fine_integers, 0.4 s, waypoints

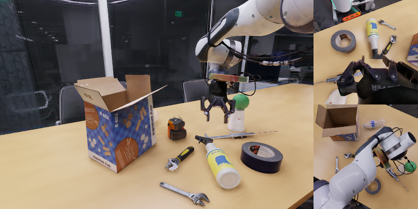R 557 -40 119, -42 33 -84, 48 87 11, 70. Camera 65 438 400, 88 -37 -30, -39 -92 -2
55747,-3984,11861,-6054,-25392,-3181,7029

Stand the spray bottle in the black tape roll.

54719,-995,9587,-5323,-24401,-1994,7002
